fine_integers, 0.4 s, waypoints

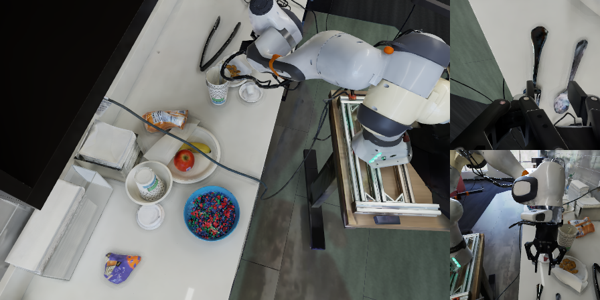R 397 -316 115, -20 -41 -89, 89 -45 1, 42. Camera 530 584 1027, 3 -44 -90, -100 -4 -1
39707,-31630,11514,24113,14822,-5757,4197

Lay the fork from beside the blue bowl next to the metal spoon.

39723,-31245,11720,24175,14948,-5646,4171
